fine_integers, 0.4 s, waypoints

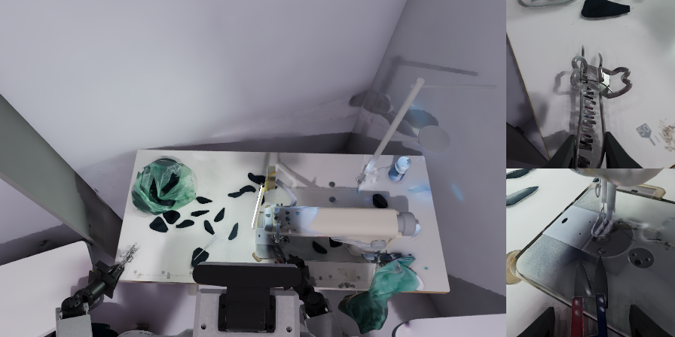R 344 -110 14, 77 44 -45, 47 -88 -5, 55. L 299 475 25, 73 -40 -55, -48 -88 -1, 23. Camera 26 -19 1409, 44 2 -90, 3 -100 -1
34371,-11001,1431,-23887,-5620,-14418,5483,29935,47509,2530,25036,-6427,13425,2279

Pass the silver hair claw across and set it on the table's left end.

34590,-10968,600,-23876,-5656,-14456,5520,29930,47503,2525,25036,-6429,13423,0
